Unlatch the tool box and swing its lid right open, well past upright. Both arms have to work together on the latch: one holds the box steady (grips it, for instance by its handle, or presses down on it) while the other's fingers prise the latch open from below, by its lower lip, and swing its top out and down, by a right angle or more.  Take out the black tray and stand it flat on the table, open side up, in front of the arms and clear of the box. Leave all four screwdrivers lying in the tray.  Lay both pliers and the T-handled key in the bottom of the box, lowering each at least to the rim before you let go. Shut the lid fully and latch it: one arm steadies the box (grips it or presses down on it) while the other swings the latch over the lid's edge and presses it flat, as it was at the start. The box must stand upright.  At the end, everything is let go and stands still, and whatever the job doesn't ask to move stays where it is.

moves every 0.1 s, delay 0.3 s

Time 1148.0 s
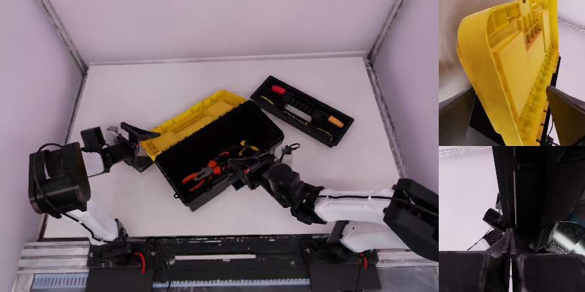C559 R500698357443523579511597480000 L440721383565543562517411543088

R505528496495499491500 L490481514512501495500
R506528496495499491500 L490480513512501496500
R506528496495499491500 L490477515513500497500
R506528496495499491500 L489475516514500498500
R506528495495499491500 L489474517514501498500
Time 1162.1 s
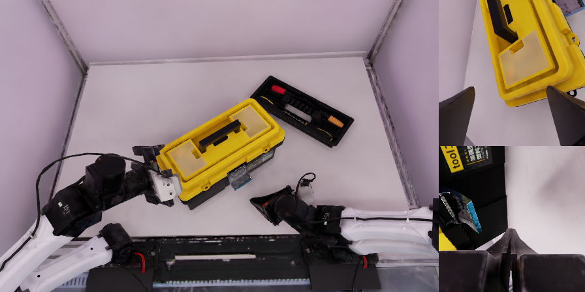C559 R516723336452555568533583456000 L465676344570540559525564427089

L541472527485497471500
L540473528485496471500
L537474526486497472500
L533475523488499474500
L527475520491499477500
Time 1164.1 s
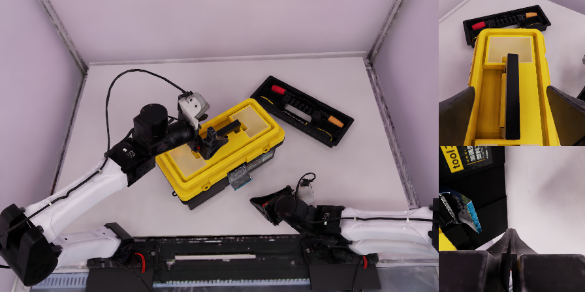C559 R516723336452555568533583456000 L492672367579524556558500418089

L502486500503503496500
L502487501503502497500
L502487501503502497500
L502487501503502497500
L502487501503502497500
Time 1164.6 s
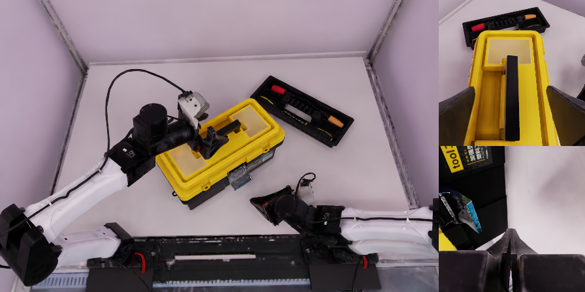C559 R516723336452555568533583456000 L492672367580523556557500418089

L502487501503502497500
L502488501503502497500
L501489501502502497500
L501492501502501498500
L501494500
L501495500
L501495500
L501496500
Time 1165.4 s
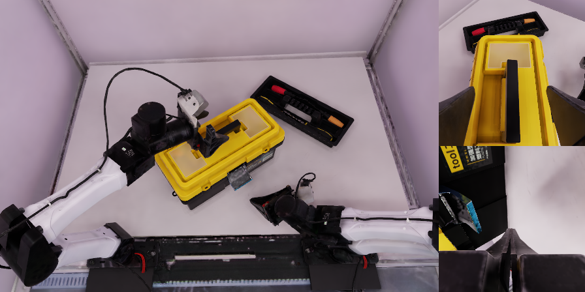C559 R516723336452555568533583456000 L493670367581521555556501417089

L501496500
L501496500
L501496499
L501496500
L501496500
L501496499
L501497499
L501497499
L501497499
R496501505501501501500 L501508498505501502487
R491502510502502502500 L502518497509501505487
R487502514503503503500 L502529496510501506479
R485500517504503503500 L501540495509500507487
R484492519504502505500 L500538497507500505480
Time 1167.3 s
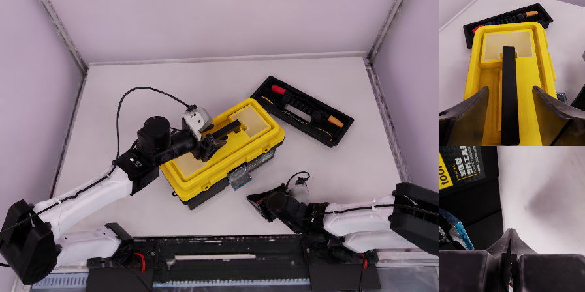C559 R513727342457555571533583455000 L493680367581519556555510417054

R485490507502497504500 L499513498501500503500
R485489506501497504500 L498515497500500503500
R485488507501497504500 L498515497500500504500
R485489509501497504500 L498516497499500504500
R486491509501497503500 L498516497499500504500
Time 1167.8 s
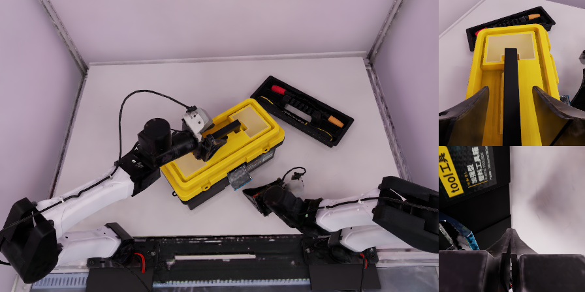C559 R511726345456554572532584456000 L494679367581516557556511418054

R488492506501497503500 L498516497499500504500
R489491503501497503500 L498516497499500504500
R490490502501497504500 L498516497499500504500
R491491502501497503500 L498516497499500504500
R491491502501498503500 L498516497499500504500
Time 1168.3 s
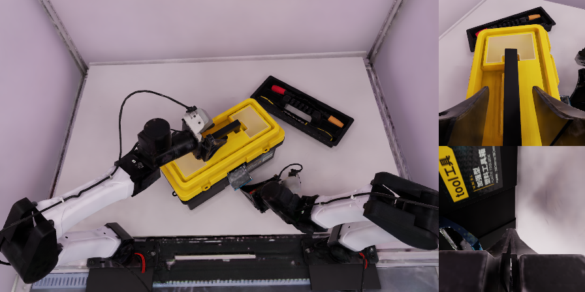C559 R509726347456554572532584456000 L494679367581516557555512418054

R492491502501498503500 L498514497499500503500
R491491502501498503500 L499510498
R492492501501498503500 L500505499
R492492502501498503500
R492492502501498503500
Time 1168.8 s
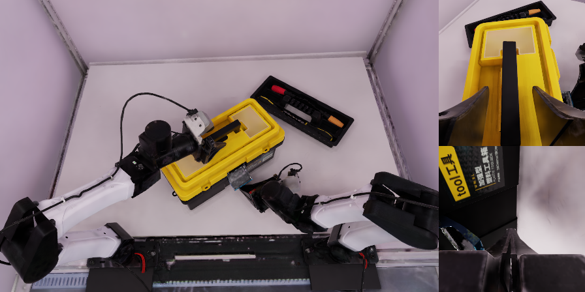C559 R509726348455554571532584456000 L493683366580519556555512417054

R492492501501498503500
R492492501501498503500
R492492501501498503500
R492492501501498503500
R492492501501498503500
R493492501501498503500
R493493501501498502500
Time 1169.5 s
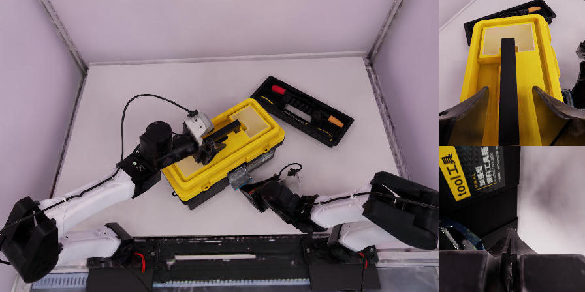C559 R509726348455554572531584456000 L493683366580519556555512417054

R494495501
R496496500
R497497500
R497498500
R497498500
R497498500
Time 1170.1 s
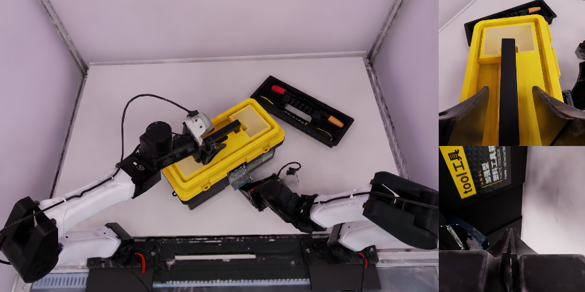C559 R507725348454552572530585457000 L493683366580519556555512417054

R497498500
R497498500
R497498500 L499500500499500500460
R497498500 L499500501498500499460
R498498500 L499500501498500499460
R498498500 L499500501498500499480
L500500500498500499480
L500500499498500499480
R500492500502500502500 L500502499
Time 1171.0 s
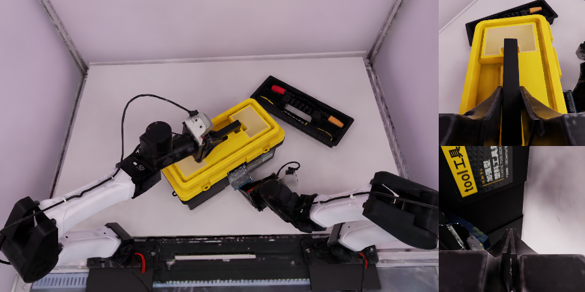C559 R507724348453552571531585458000 L493683367580519557556513418020

R500485500504500503500 L500505499
R500478501506500504500 L500507500
R501474501507500505500 L500509499
R503474500508501505500 L500509499
R503470500509502507500 L500509498497501500490
R503466499511502508500 L500509497496502501490
R504465499512503509500 L501509497496502501490
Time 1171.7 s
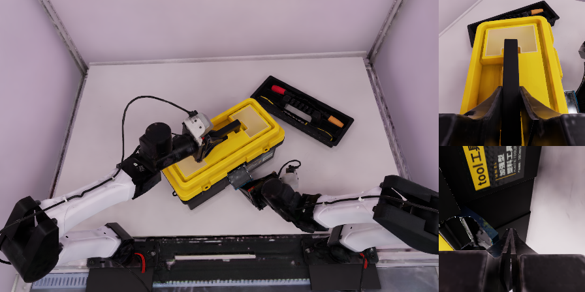C559 R507720348451549572530587461000 L493683367580517558557514419020

R506470499511503507500 L501509497496502501490
R508478498509503504500 L501509497496502501490
R508483500507503502500 L501509496496502501490
R507486501506502501500 L501509496496502501490
R506493502504502499500 L501509496496502501490
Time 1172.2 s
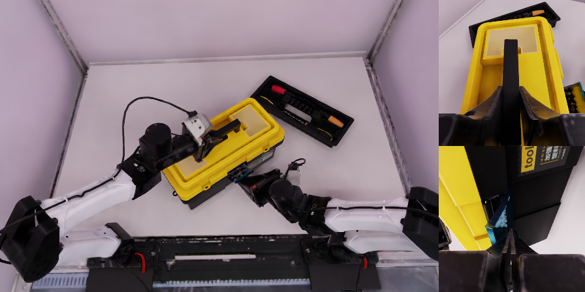C559 R506707347446534577519594471000 L493683367579516558557514419019

R504496503503502499500 L501509497496502501490
R503495504503502499500 L501509497496502501490
R502493505503502500500 L501509496496502501490
R501492504503502501500 L501509496496502501490
R499491506503502502500 L501509496496502501490
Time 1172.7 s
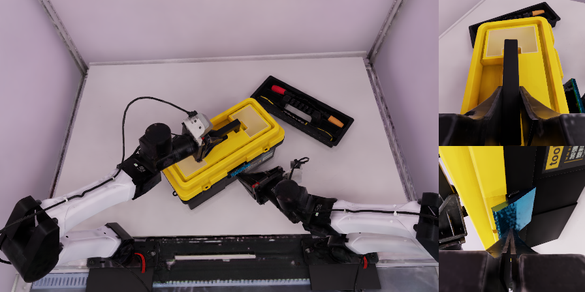C559 R506702347445529579517596476000 L493683367579516558557514419019

R498490508504502502500 L501509497496502501490
R498489509504502503500 L501509496496502501490
R499490508503502503500 L501509496496502501490
R499491505502502503500 L501509496496502501490
R499492503 L501509496496502501490
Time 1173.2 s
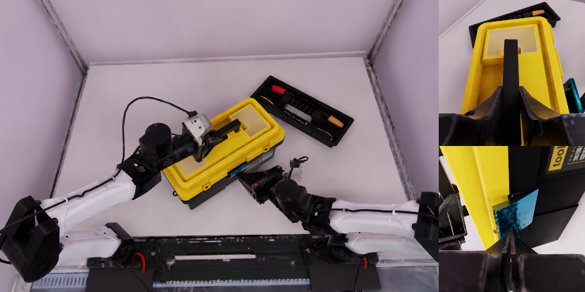C559 R506702348446527579517596479000 L493683367579516558557514419019

R499493502 L501509496496502501490
R500494502 L501509496496502501490
R500495502 L501509496496502501490
R500495502 L501509496496502501490
R500495502 L501509496496502501490
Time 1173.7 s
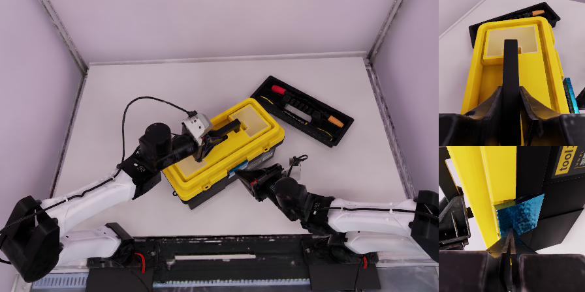C559 R506701349446526580516596479000 L493683368580516558557514419019

R500495502 L501509496496501502490
R500495502 L501509496496501502490
R500495502 L501509496497501502490
R500495502 L500509497497501502490
R501496502 L500509497496501502490
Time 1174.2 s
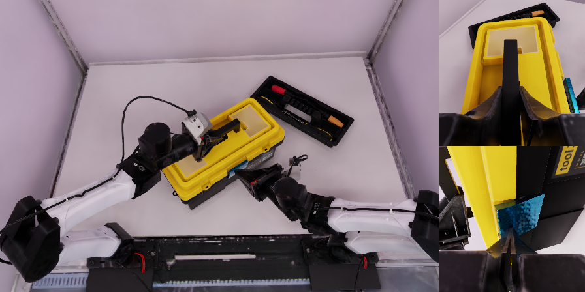C559 R506701349446526580516596479000 L493683368580516558557513419019

R501498501 L500509497496501502490
R501499501 L500509497497501502490
R502499501 L501509497497501502490
R502499501 L501509496496501502490
L500509497496501502490
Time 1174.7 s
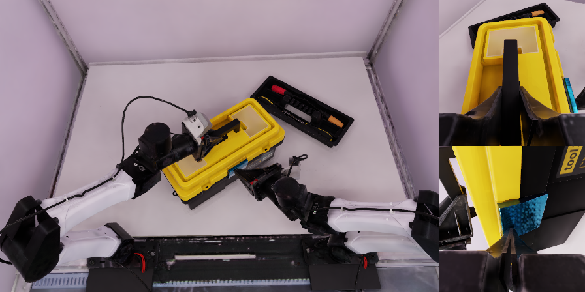C559 R505700349446525580515597480000 L493683368580516558557513419019

L500509497496501502490
L500509497497501502490
L501509496496501502490
L501509496497501502490
R500500502 L501509496496501502490
R499500503 L501510496496501502490
R498500504 L501510495497501502490
R497500506501500500500 L502511494496501502490
R496500506 L502511494497501502490
R496500506 L503512493496501502490
R495500504501498500500 L503512493496501502490
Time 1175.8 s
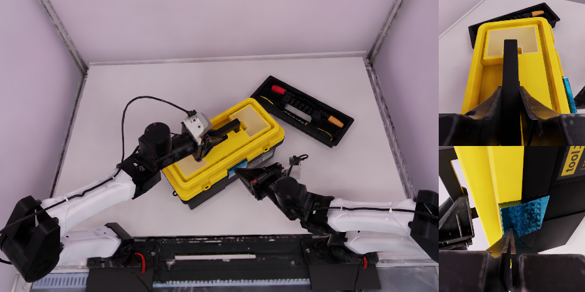C559 R505699350447525581514597480000 L493683368580516558557513419019

R494500505 L503512493496501502490
R494500505 L503512492496501502490
R495499503 L503512491495502502490
R496499502 L504512490495502502490
R496499501 L505512490494503502490
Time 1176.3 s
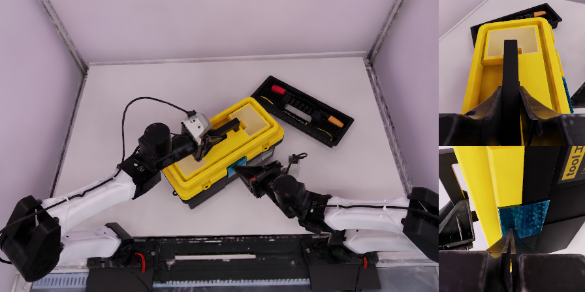C559 R505700352447524581514597481000 L492683369579515560558515420019

R496499501 L504512490494503502490
R496499501 L504512490494503502490
R496499501 L505512490494503502490
R496499501 L505512490494503502490
R496499501 L505512490494503502490
R496499501 L505512490494503502490
R498499499 L504510490494503502490
R499499496 L504508490494503502490
R501499494 L503506490494503502490
R503499491 L503505490494503502490
R507502486 L503504491494503502490
R511510482497499497500 L502502491494503502490
R512518479495499494500 L502502491494503502490
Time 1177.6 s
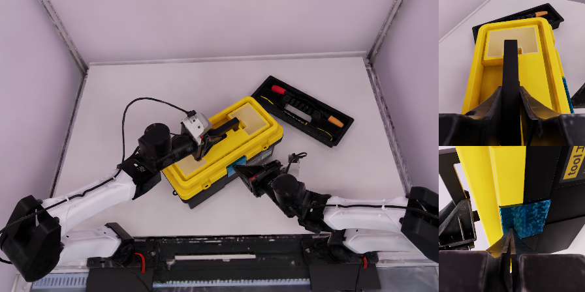C559 R505697352446521582511598482000 L492683369579515560558515420019

R514525481494500492500 L502502491495503502490
R514530484493500491500 L502502491495503501490
R513532487493500490500 L502501491495503501490
R512532488494500490500 L502501491495503501490
R511530488494500491500 L502501491495503501490
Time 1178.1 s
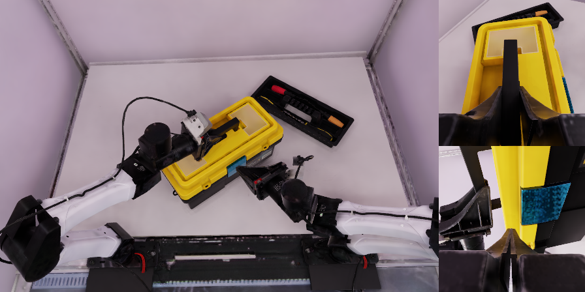C559 R507692347445518581508598483000 L492683369579516560558515420019

R511529487494500491500 L502502491495503501490
R510528489495500492500 L502501491495503501490
R509527492495500492500 L502502491495503501490
R507527495496500492500 L502502491496503501490
R506527496496500492500 L502502491496503501490
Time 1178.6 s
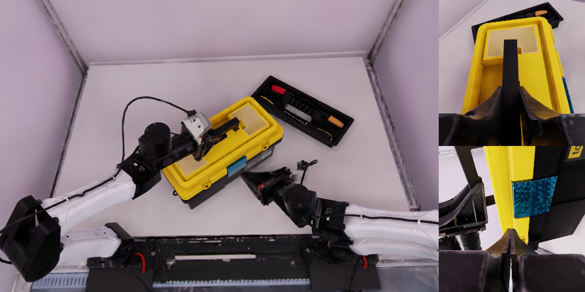C559 R509694343446521581510598481000 L492683368579516560558514420019

R505525495496499493500 L502502492496503501490
R505524495496499493500 L502502492496503501490
R504524495497499493500 L502502492496503501490
R504523495497499494500 L502502491496503501490
R504522495497499494500 L502502491496503501490
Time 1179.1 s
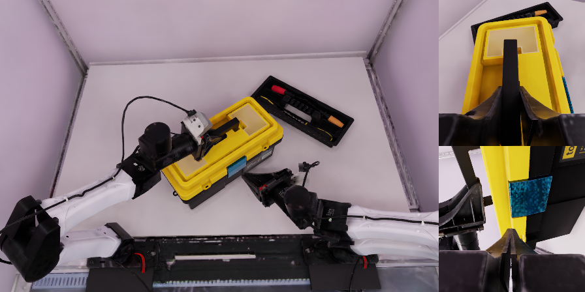C559 R510695343447523581511597480000 L492683368579516559558514420019

R504522495497499494500 L502502492496502501490
R503522495497499494500 L502502493497502501490
R503522495497499494500 L502502493497502501490
R503522495497499494500 L502502493497502501490
R504522496497499494500 L502502493497502501490
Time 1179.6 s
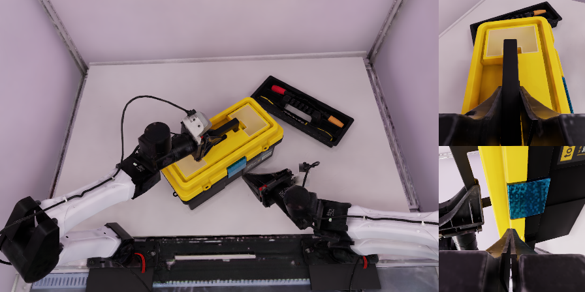C559 R510695343447523581511597480000 L492683368579517559558513419019

R503522496497499494500 L502502493498502501490
R503522495497498494500 L502502493498502502490
R503522495497498494500 L502502494498502502490
R503522495497499494500 L502502494498502502490
R503522495497499494500 L502502493498502502490
R503522495497498494500 L502502494498502501490
R503522496497498494500 L502501494498502501490
R503522496497499494500 L502501494498502501490
R503522495497498494500 L502501493498502501490
R503522495497498494500 L502502493498502501490
R503522496497498494500 L502502494498502501490
R503522496497498494500 L502501494498502501490
R503522495497498494500 L501501496498502501540
R503522494497498494500 L500500499498502501540
R508515496495498494520 L500500500498502501540
R514508499494498493520 L499490507503499500516
R519502501493498492538 L499471510505498498518
R519495501493498492522 L498457512505496496513
